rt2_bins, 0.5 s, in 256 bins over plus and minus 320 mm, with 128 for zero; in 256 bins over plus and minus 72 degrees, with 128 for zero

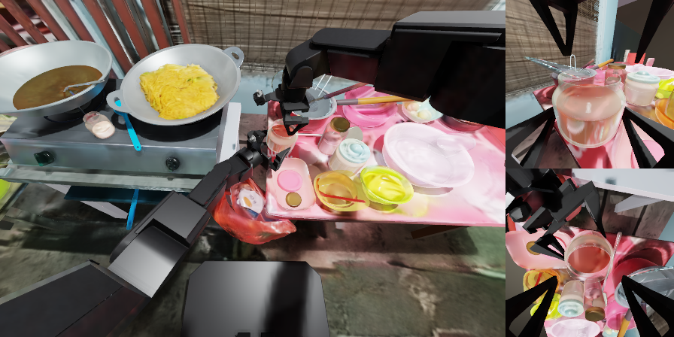R 641 -85 66, 1 -1 -100, 99 11 0, 96. L 625 -61 -16, 66 -75 -1, -75 -66 2, 97. Base. Camera 218 27 491, 51 -1 -86, 0 -100 1

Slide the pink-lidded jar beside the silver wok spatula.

0 128 128 128 128 128 128 8 129 126 130 128 127 127 63 128 128 128
